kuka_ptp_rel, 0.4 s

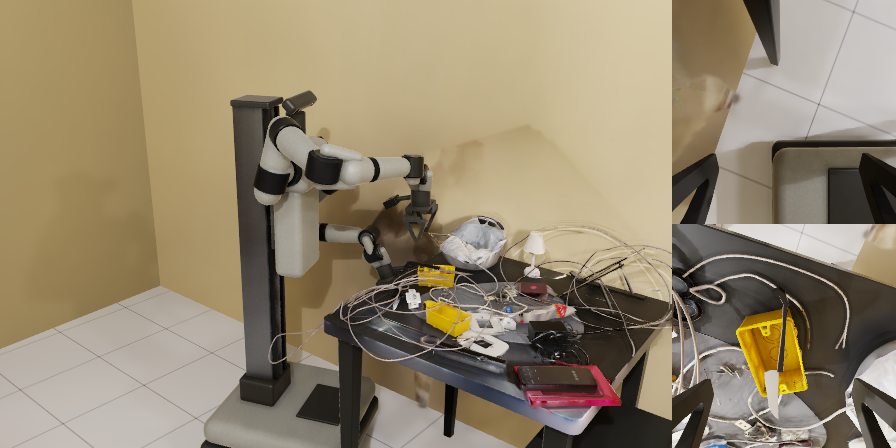R joints -76 40 -69 -110 -18 -26 -80, 425 -10 146, 5 0 -100, 6 100 1, 90. L joints 49 18 2 -144 3 67 0, 311 201 -184, 43 0 -90, 0 -100 0, 89. Torso joints 477. Base. Camera 810 -1816 844, -32 88 -34, 94 34 0

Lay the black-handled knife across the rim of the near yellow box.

END
